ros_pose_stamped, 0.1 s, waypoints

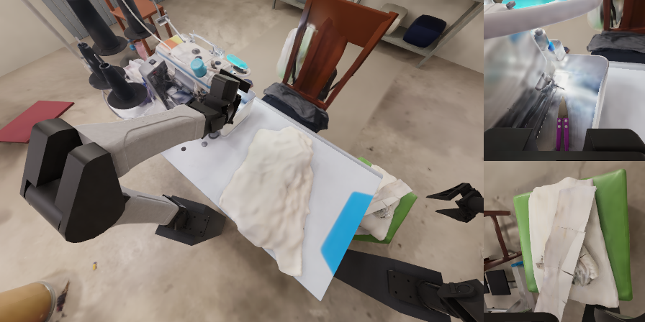R 344 -617 -104, 35 14 -92, -59 -73 -34, 74. L 405 347 124, 81 12 -57, -7 -95 -29, 12. Camera 33 181 586, 38 10 -92, 26 -96 0
right_pose: {position: {x: 0.3440, y: -0.6172, z: -0.1039}, orientation: {x: -0.920, y: 0.342, z: -0.144, w: 0.129}}
right_gripper: {position: 0.0740}
left_pose: {position: {x: 0.4046, y: 0.3472, z: 0.1239}, orientation: {x: -0.881, y: 0.097, z: -0.449, w: 0.118}}
left_gripper: {position: 0.0120}

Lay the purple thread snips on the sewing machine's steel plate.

right_pose: {position: {x: 0.3435, y: -0.6173, z: -0.1044}, orientation: {x: -0.918, y: 0.347, z: -0.145, w: 0.125}}
right_gripper: {position: 0.0733}
left_pose: {position: {x: 0.4033, y: 0.3470, z: 0.1265}, orientation: {x: -0.881, y: 0.095, z: -0.449, w: 0.112}}
left_gripper: {position: 0.0264}
